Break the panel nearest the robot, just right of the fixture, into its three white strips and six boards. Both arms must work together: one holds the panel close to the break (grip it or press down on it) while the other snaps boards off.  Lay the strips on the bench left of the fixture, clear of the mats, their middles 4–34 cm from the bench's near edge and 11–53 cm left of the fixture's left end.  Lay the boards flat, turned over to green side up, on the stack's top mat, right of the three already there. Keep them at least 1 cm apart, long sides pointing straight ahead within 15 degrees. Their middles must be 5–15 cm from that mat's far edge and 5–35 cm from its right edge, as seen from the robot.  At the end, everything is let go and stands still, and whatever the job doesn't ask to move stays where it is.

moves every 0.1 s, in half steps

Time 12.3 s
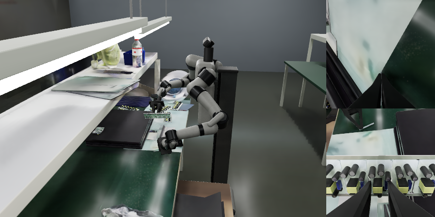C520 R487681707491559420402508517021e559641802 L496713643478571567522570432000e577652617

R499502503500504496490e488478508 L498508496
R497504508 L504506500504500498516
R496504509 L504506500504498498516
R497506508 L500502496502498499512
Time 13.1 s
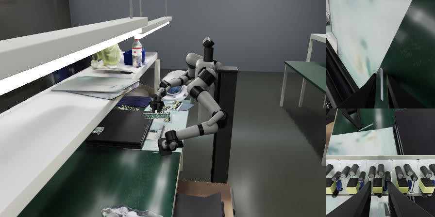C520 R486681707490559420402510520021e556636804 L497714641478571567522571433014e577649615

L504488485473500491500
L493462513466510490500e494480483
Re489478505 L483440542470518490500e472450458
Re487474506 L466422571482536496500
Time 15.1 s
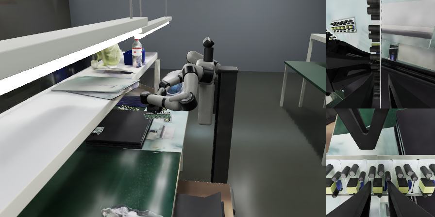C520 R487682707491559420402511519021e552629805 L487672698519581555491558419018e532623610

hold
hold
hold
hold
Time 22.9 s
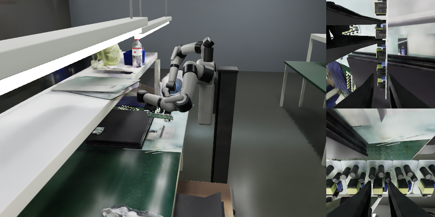C520 R498680704473557422595500467021e533586792 L484673704519580557473560424018e526627616

L494514496
L495510494
L495510494
L495510494
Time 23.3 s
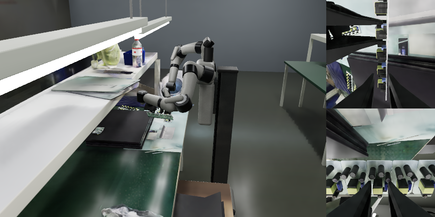C520 R498680704473557422594500467021e533586791 L484673705519580557473560424018e526627616

L495510494
L495508494
L498504496
hold
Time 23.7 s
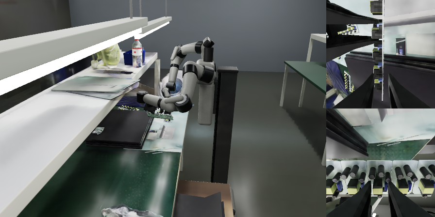C520 R498680704473557422594500467021e533586791 L484674704518581556473559424018e526627616

hold
L501504502
L501506502
L502506504
L502506504
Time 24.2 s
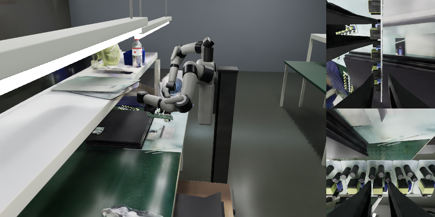C520 R498680704473557422594500467021e533586791 L484675704518581556473558423018e526628616

L502504504
hold
L500500500500500500481
L500500500500500500481
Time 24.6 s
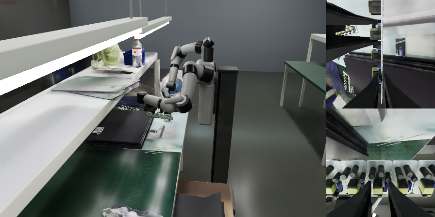C520 R498680704473557422594500467021e533586791 L484675704518581555473558423004e526628616

L500500500500500500493
hold
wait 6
L500500500510500497500
L500500500519502493500
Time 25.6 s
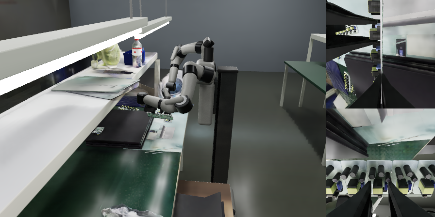C520 R498680704473557422594500467021e533586791 L484676704518580557474560424000e526629617

L500500500527502491500
L500500500527500491500
L500500500529500490500
L500500500529500490500
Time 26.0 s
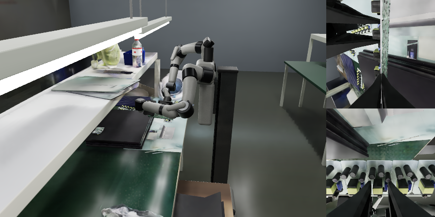C520 R498680705473557422594500467021e533586791 L484676704524565572479576438000e529637619

L502500499527500491500
L502500499525500492500
R501496497e496492493 L501496497519500493500e502512508
R501496497e496492491 L500492496513502496500e497496499
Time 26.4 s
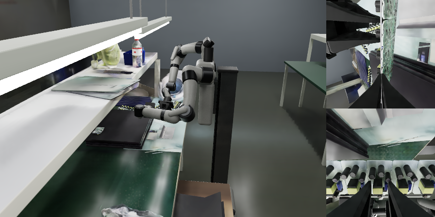C520 R498680705473557423594500466021e533586791 L484676704527552581484585451000e531644622

R497496495 L496490482503502501500
L488492472495498503500
L480510443480492505500
L471522419469486509500
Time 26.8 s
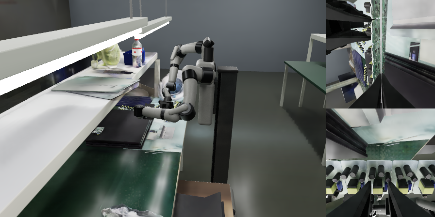C520 R499680704473557422595500467021e532585790 L482677697524557578485582445000e532639618

R496498504497508490490 L466548396454478512500e521432445
R492498506493514481490 L471564389448474513500e529432445
R485492510483526462490 L492574381464466509500
R485492514477536445490 L510574386482462504500
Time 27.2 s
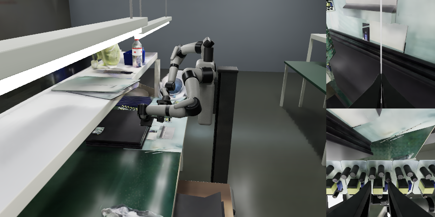C520 R495678705472555421587479455021e533587792 L474688674501577563494563423000e540629608

R482492518474542435490 L536580393501460497500
R493498513484524459490e521526528 L543558438506476495500
R494494510481526458490e521530530 L546558439509476496500
R502500508487518469490 L527532460508482498500
